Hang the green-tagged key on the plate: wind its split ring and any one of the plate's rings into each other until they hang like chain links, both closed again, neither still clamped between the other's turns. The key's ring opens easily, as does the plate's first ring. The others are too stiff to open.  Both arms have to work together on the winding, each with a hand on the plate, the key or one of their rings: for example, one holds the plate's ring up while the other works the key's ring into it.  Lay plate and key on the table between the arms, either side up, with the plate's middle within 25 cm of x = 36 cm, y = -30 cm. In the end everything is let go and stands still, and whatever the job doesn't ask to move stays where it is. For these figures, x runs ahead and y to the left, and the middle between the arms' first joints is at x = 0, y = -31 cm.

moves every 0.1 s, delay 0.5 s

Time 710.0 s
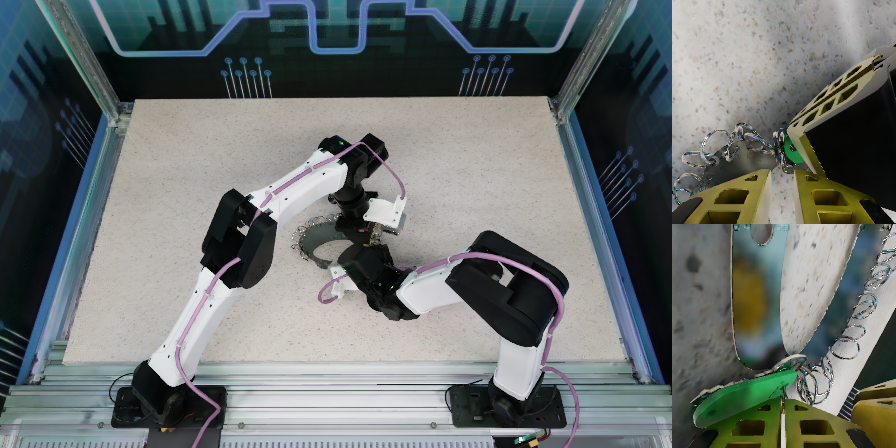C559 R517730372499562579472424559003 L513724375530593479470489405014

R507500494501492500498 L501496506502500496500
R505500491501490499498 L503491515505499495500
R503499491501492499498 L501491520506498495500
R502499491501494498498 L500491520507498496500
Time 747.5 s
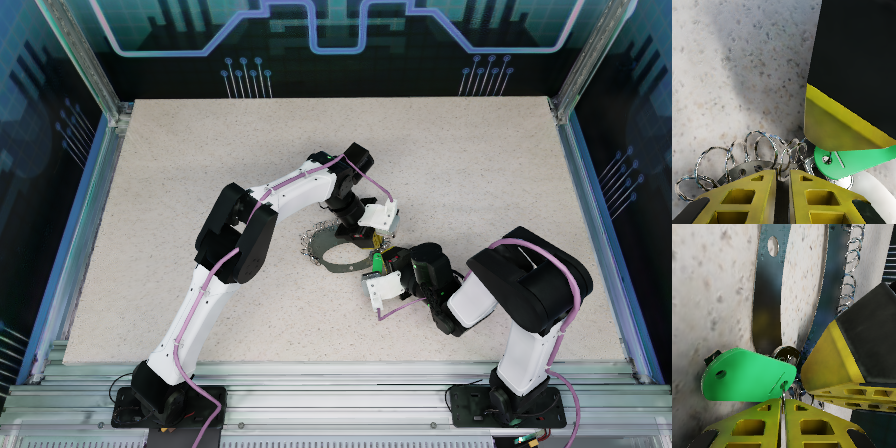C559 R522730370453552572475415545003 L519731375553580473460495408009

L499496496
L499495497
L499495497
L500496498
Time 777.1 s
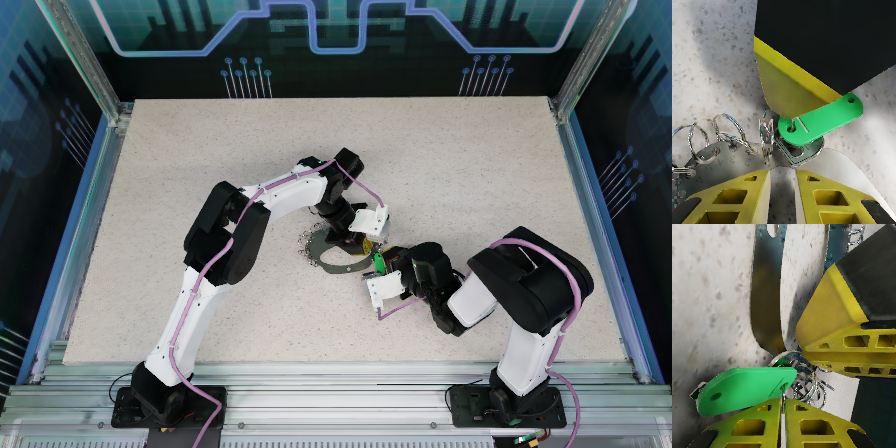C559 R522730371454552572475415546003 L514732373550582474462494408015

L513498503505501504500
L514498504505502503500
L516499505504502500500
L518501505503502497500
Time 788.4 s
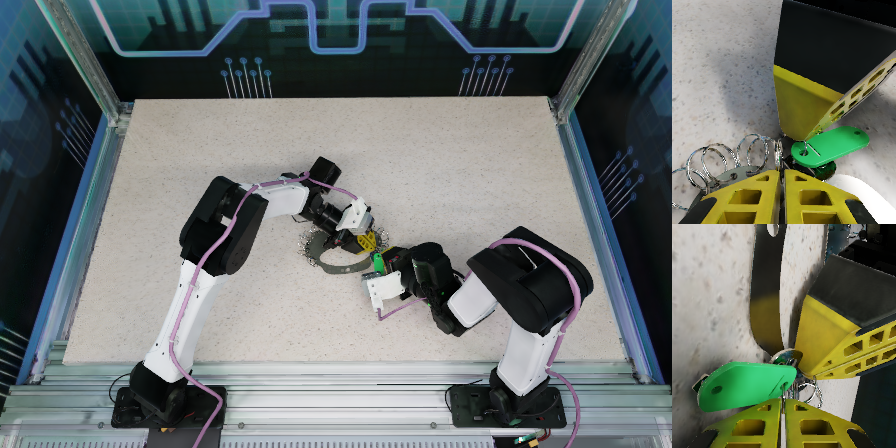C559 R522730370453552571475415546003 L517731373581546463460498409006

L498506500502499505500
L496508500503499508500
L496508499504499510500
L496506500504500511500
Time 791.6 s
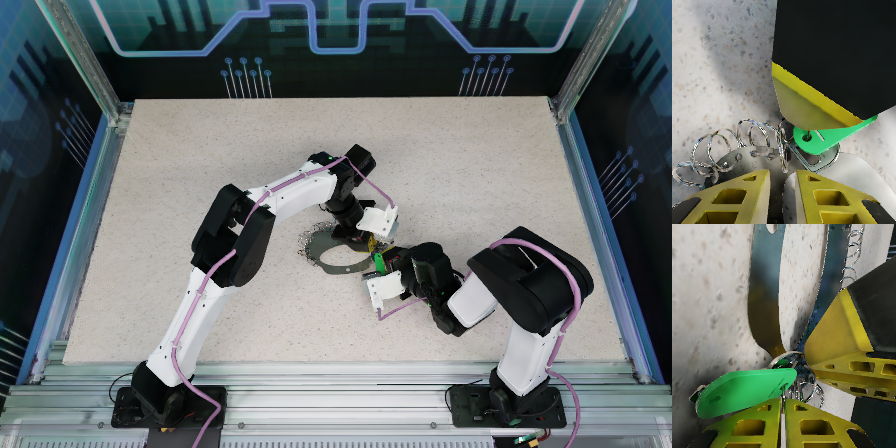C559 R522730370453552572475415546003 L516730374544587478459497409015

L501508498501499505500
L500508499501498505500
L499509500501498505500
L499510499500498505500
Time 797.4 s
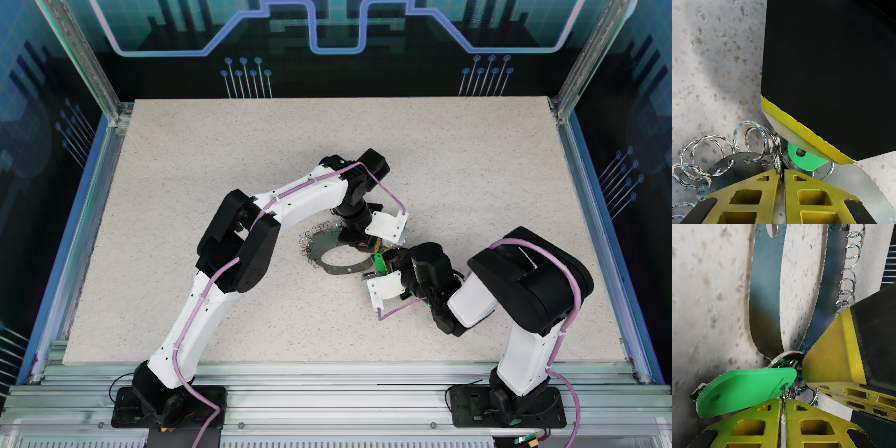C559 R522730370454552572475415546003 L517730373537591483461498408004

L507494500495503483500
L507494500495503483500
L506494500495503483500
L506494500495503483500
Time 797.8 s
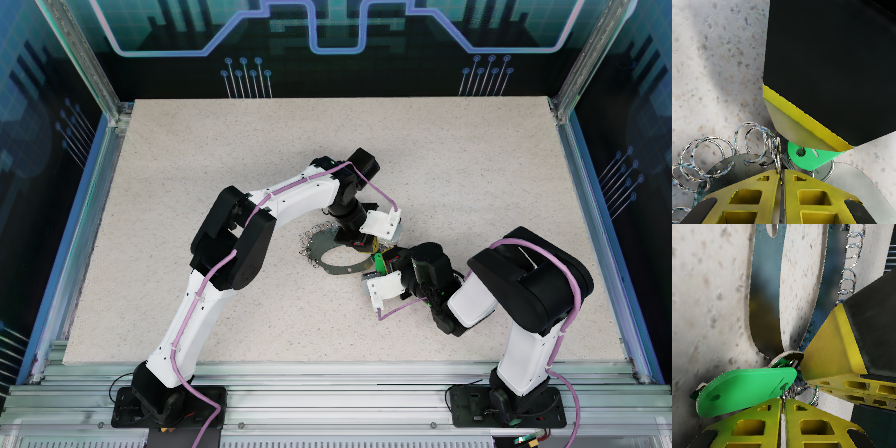C559 R522730371454552572475415546003 L517731373546586479461498408004

L506494500495503483500
L506493500495503483500
L506493500494503483500
L505493500494503482500
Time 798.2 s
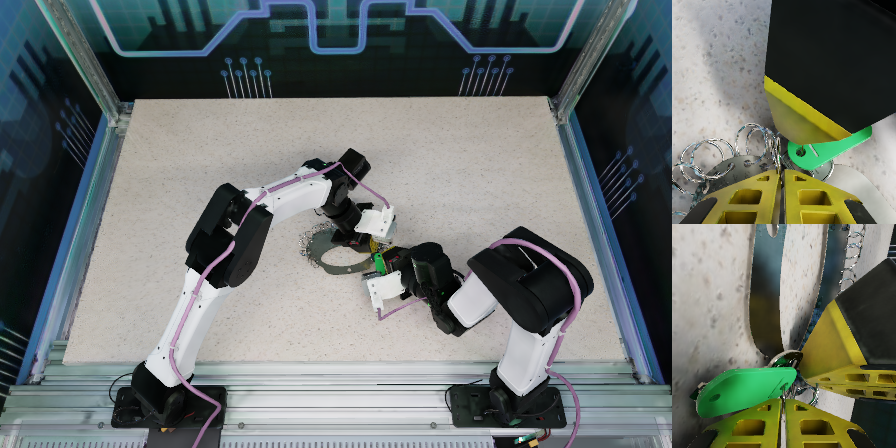C559 R522730371454552572475415546003 L517731373554581475461498408004

L505493500494503482500
L505494500493503481500
L505494500493503481500
R501502499 L505494499493503480500
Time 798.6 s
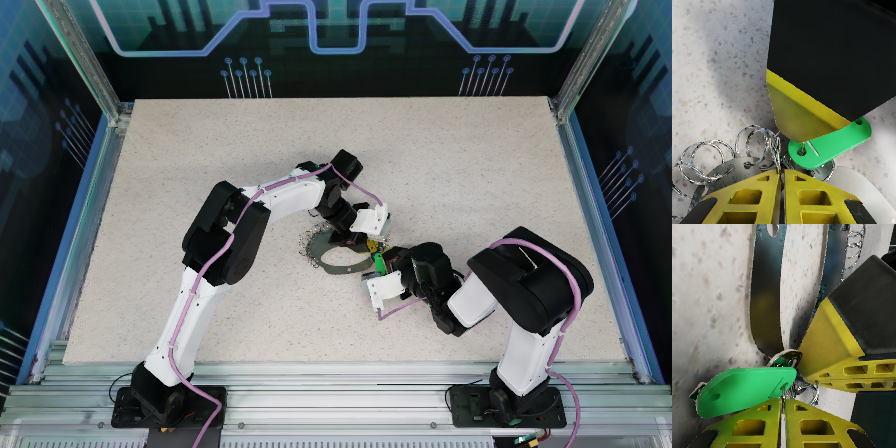C559 R522730371454552572475415546003 L517731373561574473461498408004

R501503499 L505496499493503480500
R501504498 L505496499492503480500
R501503498 L504498499492503482500
R501504498 L504499499492502482500
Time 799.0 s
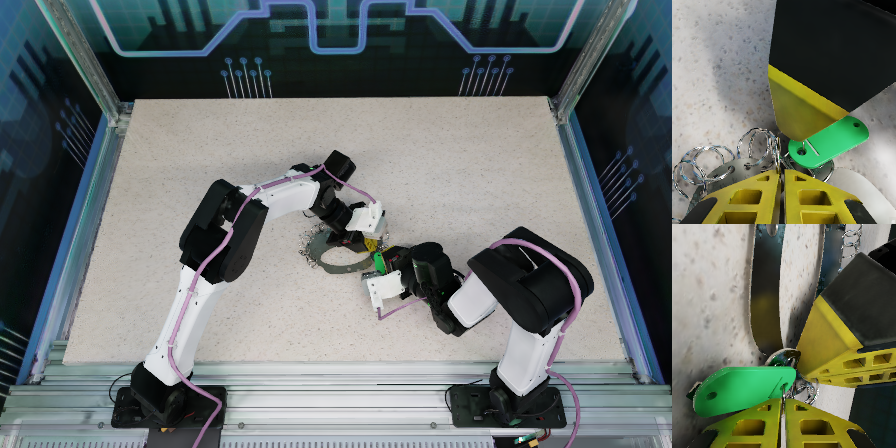C559 R522729371453551572475414545003 L517731373567568471461498408004

R501504498 L503502498492502484500
R501504498 L501505498492502487500
R501504499 L501505498493502489500
R501504499 L501505498493502490500
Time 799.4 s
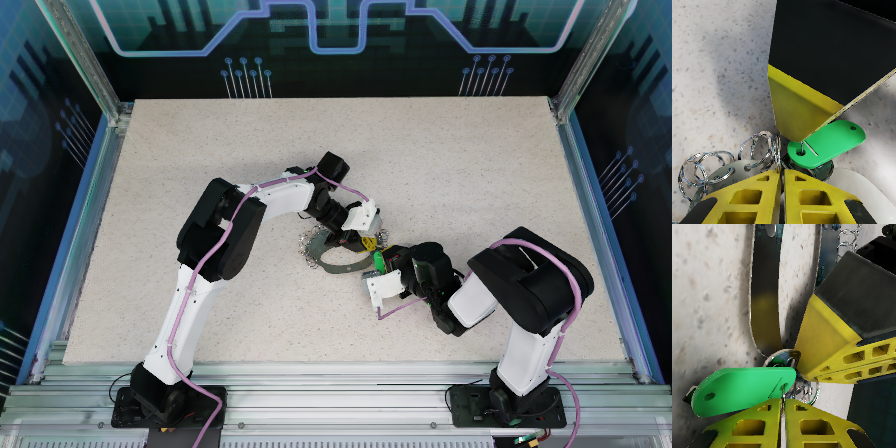C559 R522729371453550572476414544003 L517730373573561469461499408004

R501504498 L502505498493502490500
R501504498 L501505498493502490500
R501504499 L501505498493502490500
R501504499 L501505498493502490500
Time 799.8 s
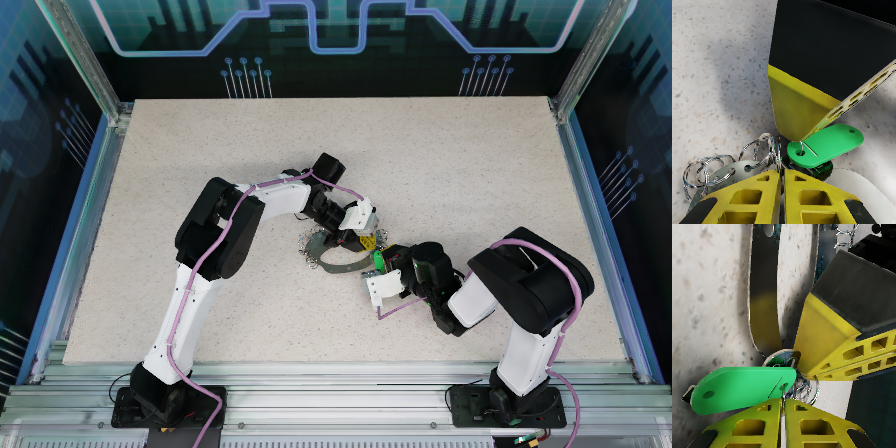C559 R522728371453550573476413544003 L517730373576557468461500408004

R501504499 L502505498493502492500
R500503499 L501504498495502494500
L501502498497501496500
hold
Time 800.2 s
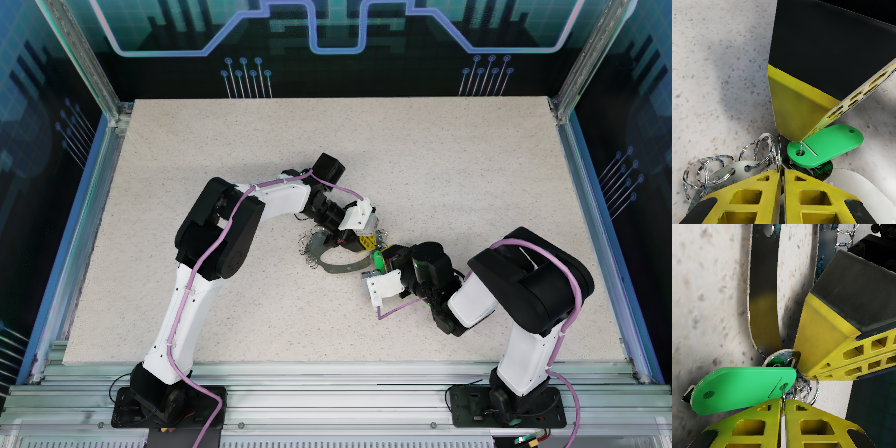C559 R522728371453550573476414544003 L517730373577556468461500408004

R499498501
R499498501
R500498501
hold
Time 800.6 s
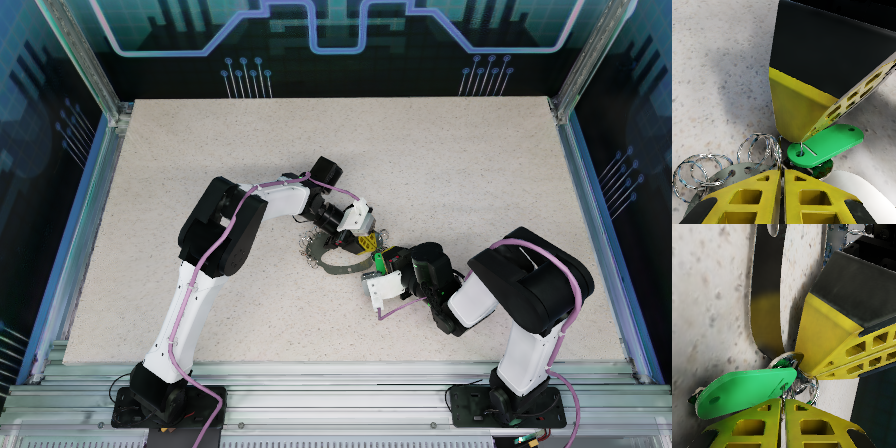C559 R522730371454552572475415546003 L518731373580549464460499408004

L500501499
L500502500
L500502500499500501514
L500502500499500501511
L499503500500500502506
L499506499500500504500
L499508500501499505500
L499508500501499505500
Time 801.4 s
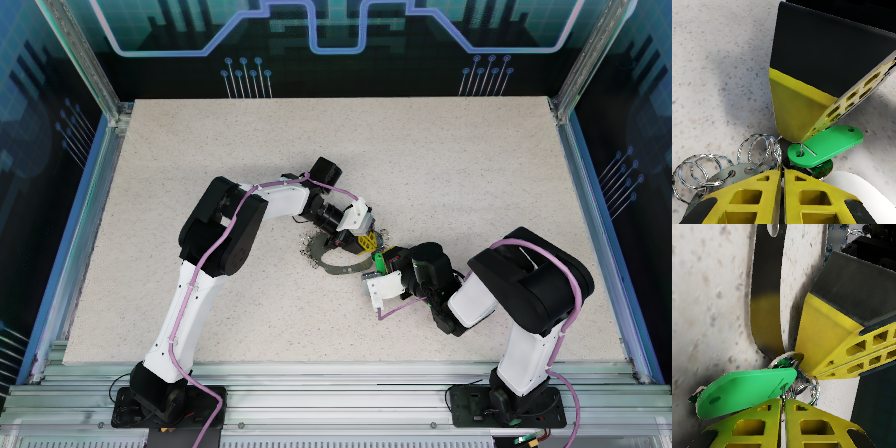C559 R522730371454552572474415546003 L518731373581547464460499408006

L497510499501499508500
L495512499502499511500
L495510499503499512500
L494509498503500513500
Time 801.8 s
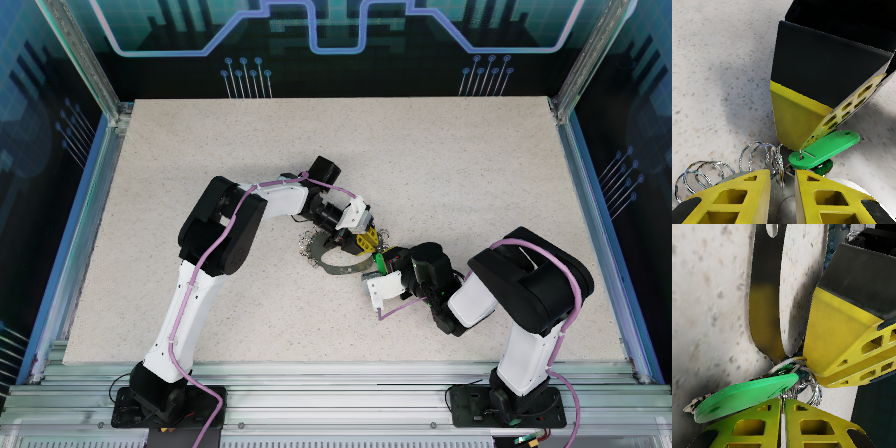C559 R522730371454552572474415546003 L518729373582543463459499409015

L494507497503500514500
L495503496503500513500
L496502494503501513500
L496501493503501514500
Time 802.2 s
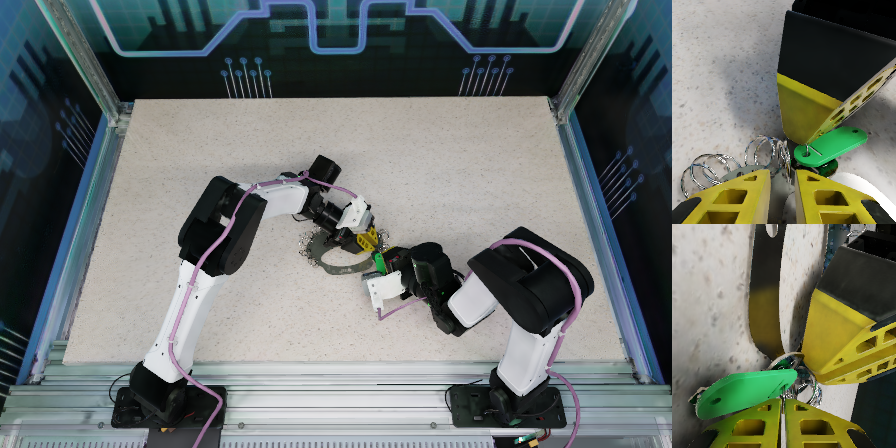C559 R522730371454552572474415546003 L518730374581547465460499408015

L495500494504501515500
L495500494504501515500
L494499494505501515500
L494498494505501515500
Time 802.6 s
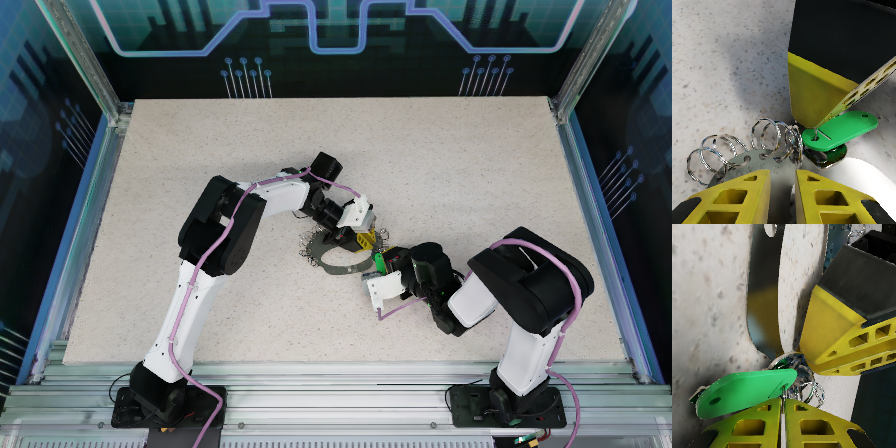C559 R522730371454552572474415546003 L517731375577554467462498408015

L494497494506500515500
L494497494506500516500
L494497494506500516500
L493496494506500516500
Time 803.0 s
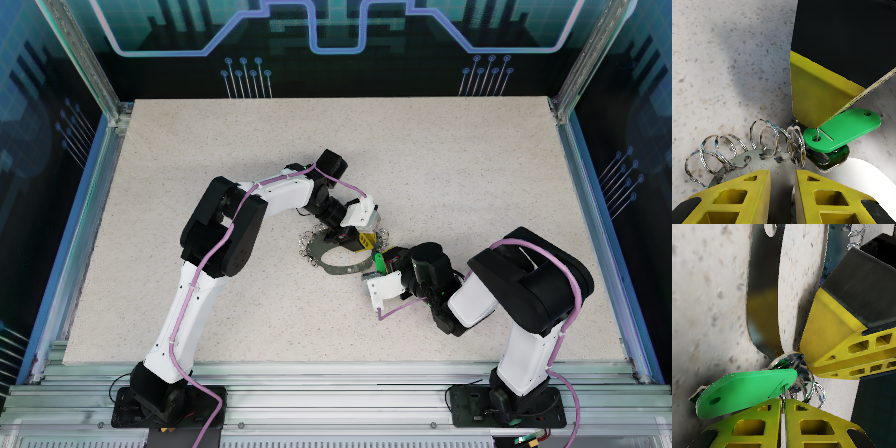C559 R522730371454552572474415546003 L517732375572561468461497408015

L493496494506500516500
L493496494506500516500
L493495494506500516500
L493495494505500516500
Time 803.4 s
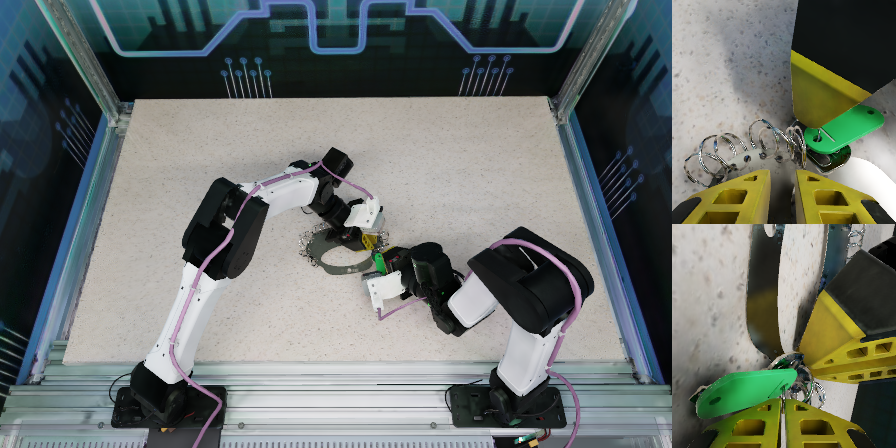C559 R522730371454552572474415546003 L517732375567568470461497408015

L494495493505500516500
L494494493505499515500
L495494493504499514500
L495493493504499514500
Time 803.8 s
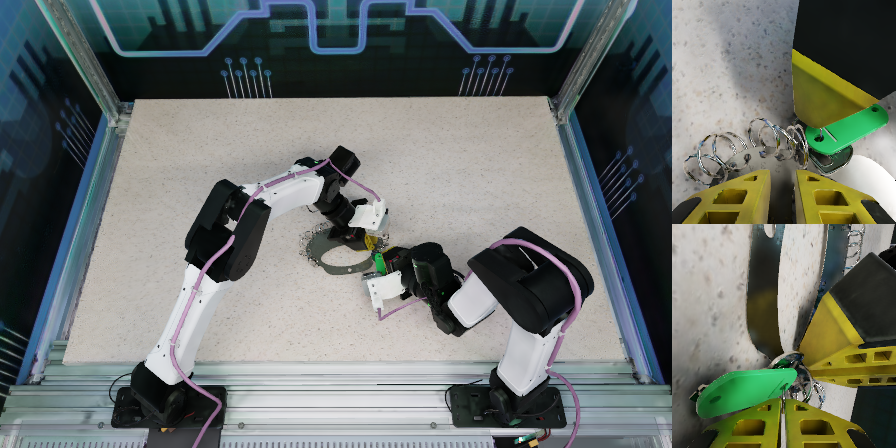C559 R522730370454552572474415546003 L517732375560575473461498408015

L495492493504499514500
L495493493504499514500
L495495493503499513500
L495496493503499514500
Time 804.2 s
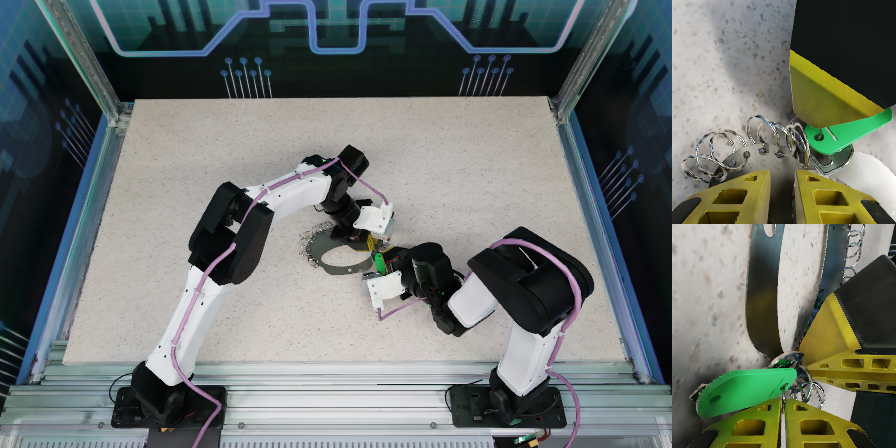C559 R522730370454552572474415546003 L517732375551582477461498408015

L495498493503499513500
L495501493502499513500
L495504492501500511500
L497505494501500508500
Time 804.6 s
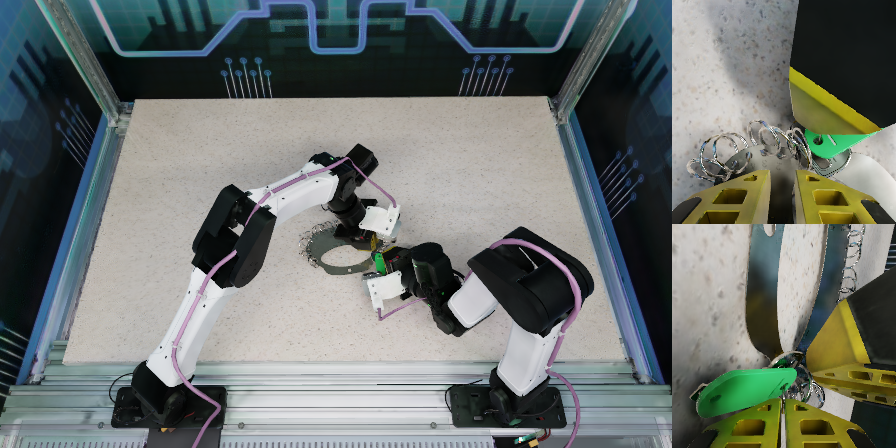C559 R522730370454552572474415546003 L517730375544588480461499408015

L496506494500500507500
L495506494499500506500
L495506494499500506500
L494505493499500506500
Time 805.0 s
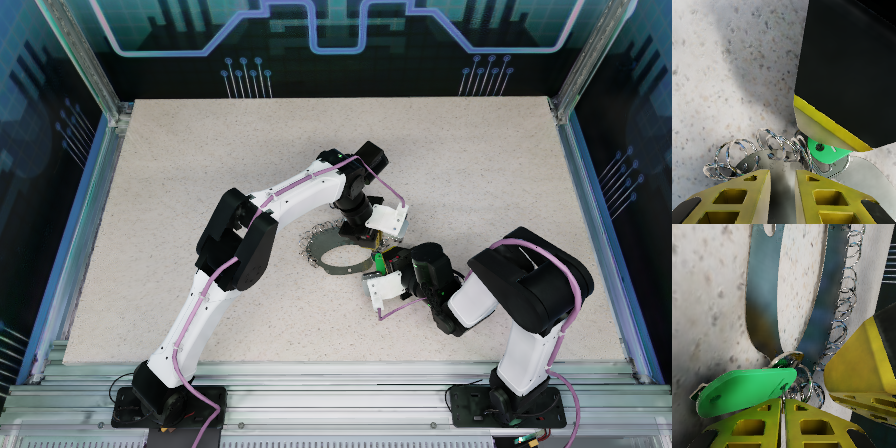C559 R522730370454552572474415546003 L519728375539591484461501408015

L494505493499500506500
L494505494499500506500
L495504495500500505500
L497503496500499504500
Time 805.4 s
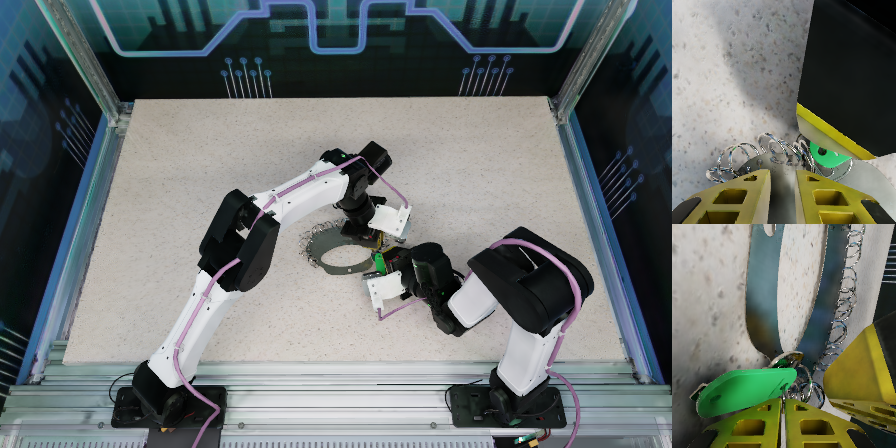C559 R522730370454552572474415546003 L519728375538591485460501408015

L498502498
L498502499
hold
hold
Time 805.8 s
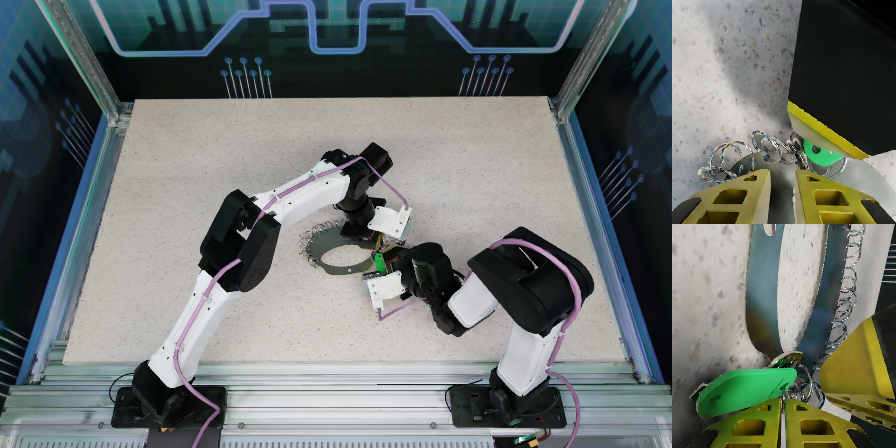C559 R522730370454552572474415546003 L519728374535592484460500408015

hold
L498500497
L497501495
L497501493
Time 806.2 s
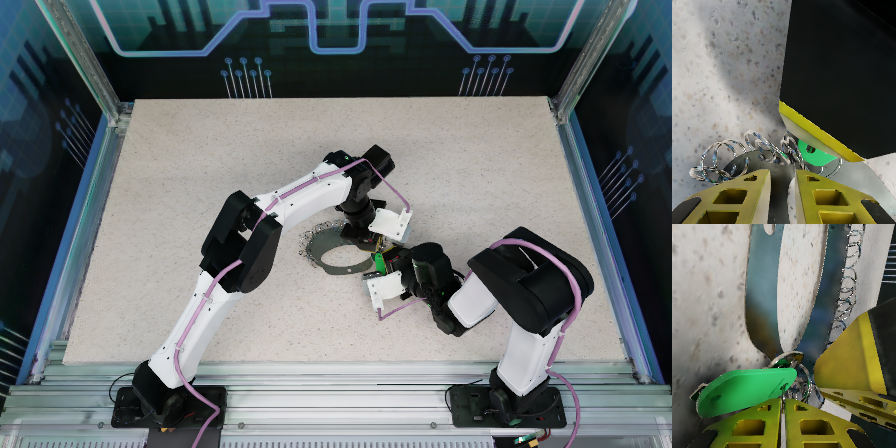C559 R522730370454552572474415546003 L518729374533593485461499408015

L497500493
L497498492
L498496491
L498495491
L498495491
L498495491
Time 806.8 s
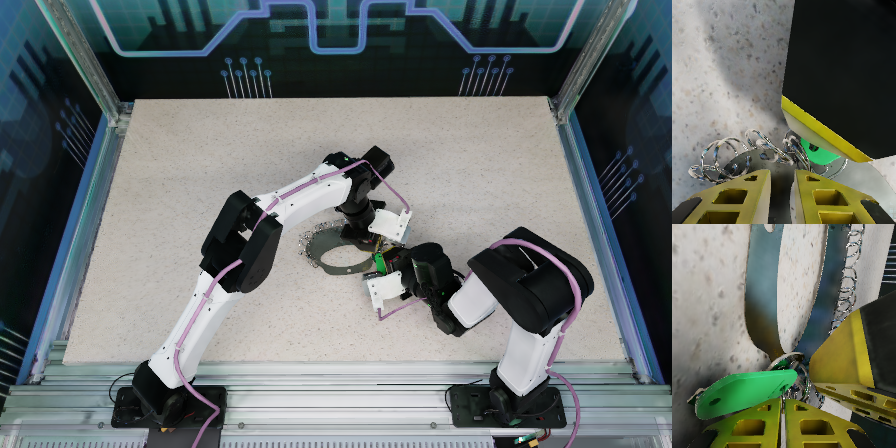C559 R522730370454552572475415546003 L518730374532594486461500408014

L499496492497501500500
L500496493497501499500
L500497493497501499500
L500497493
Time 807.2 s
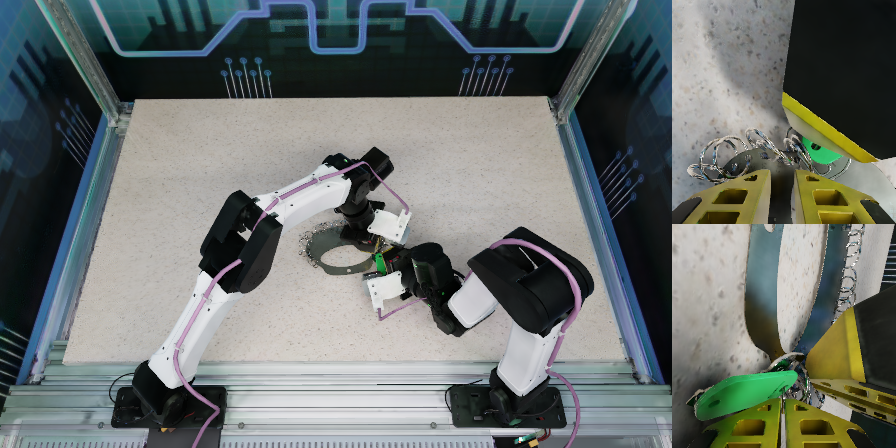C559 R522730370454552572475415546003 L518730374533594487462501408014

L500497494
L501498495
L501498495
L503499501
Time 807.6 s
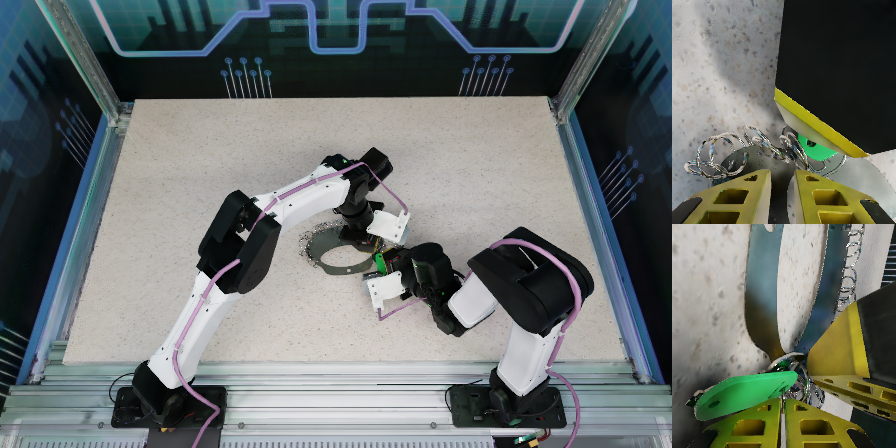C559 R522730370454552572475415546003 L517730374532594487462501408014

L503499503
L503499510505500499500
L503499511505500499500
L503499511505500499500
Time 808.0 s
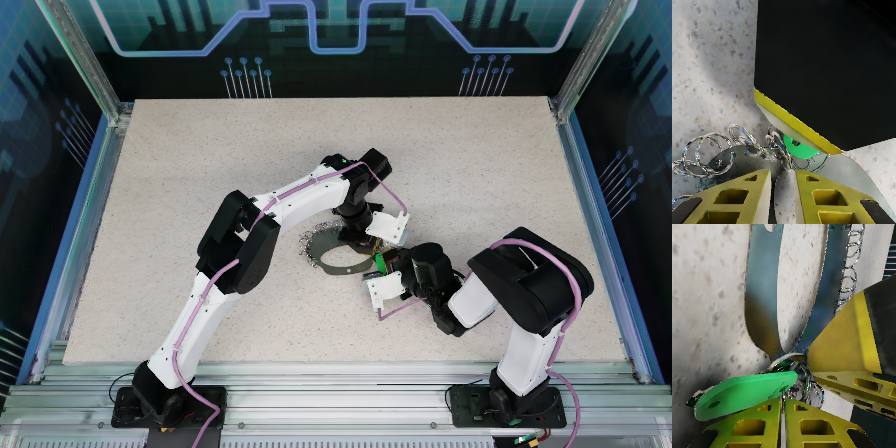C559 R522730370454552572474415546003 L516729372532593484461497408014

L503499510504500499500
L503499510504500499500
L503499510504500499500
L503499510504500499500
L502499509504500499500
L501501507503500499500
L500502505
L499502503
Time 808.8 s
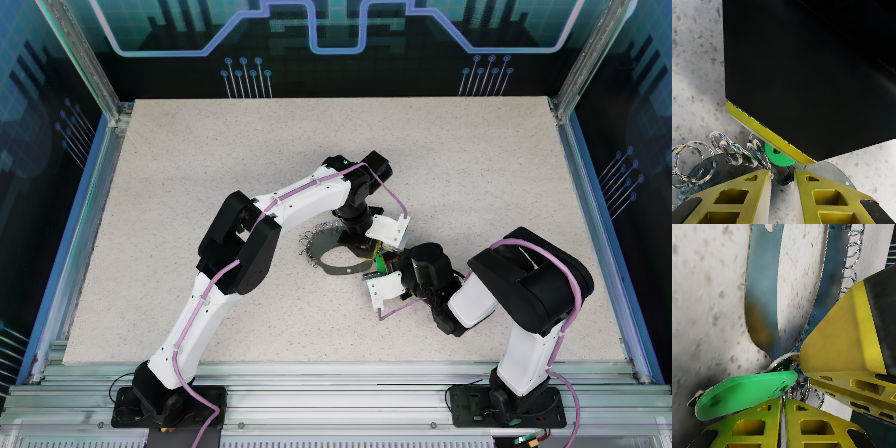C559 R522730370454552572474415546003 L517729370532593481461495408014

L499502501
L499502500
L499502499
L499502499
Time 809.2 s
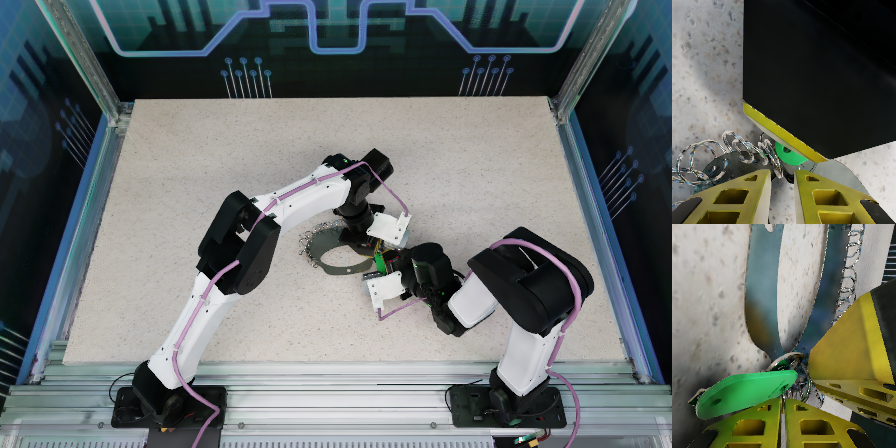C559 R522730370454552572474415546003 L517729371532593483460497408014

L502501499498500496500
L504499500498501492500
L504501499497501491500
L501501498495501491500
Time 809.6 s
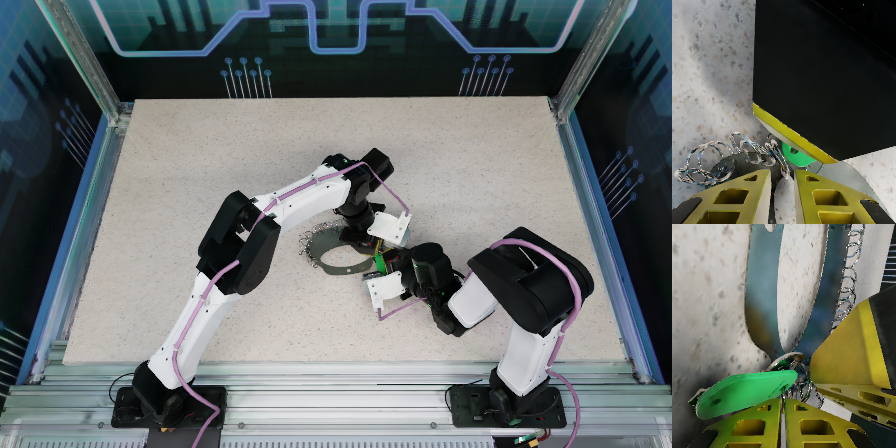C559 R522730370454552572474415546003 L518729372533593484460498408014

L499499499495500493500
L498500498495499495500
L497501498496499498500
L496502498496499499500
L496501498496499499500
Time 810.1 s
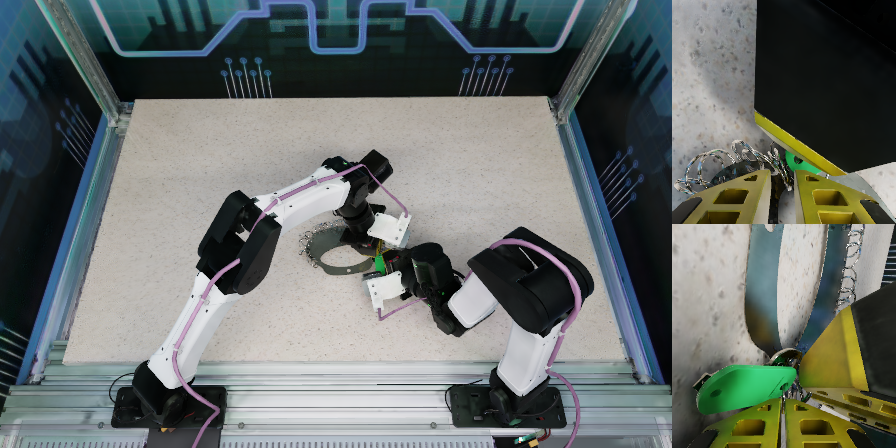C559 R522730370454552572474415546003 L519730372536592484459500409014

L496501498496499499500
L497501498497499499500
L497501498497499499500
L496501498496499499500
